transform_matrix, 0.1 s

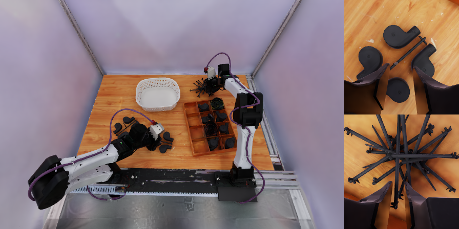R 558 -216 50, 52 40 -76, 61 -80 -1, 19. L 187 94 67, 47 -65 -60, -81 -59 1, 34. Camera -110 -2 853, 51 3 -86, 2 -100 -2
right matrix: 0.606 0.605 0.516 0.558 0.451 -0.796 0.404 -0.216 0.655 -0.012 -0.755 0.050; gripper: 0.019
left matrix: 0.359 -0.805 0.471 0.187 -0.477 -0.593 -0.649 0.094 0.802 0.008 -0.597 0.067; gripper: 0.034

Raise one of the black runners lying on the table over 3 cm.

right matrix: 0.600 0.605 0.523 0.559 0.450 -0.796 0.404 -0.216 0.661 -0.007 -0.751 0.055; gripper: 0.020
left matrix: 0.328 -0.773 0.544 0.205 -0.405 -0.635 -0.658 0.086 0.853 -0.005 -0.521 0.048
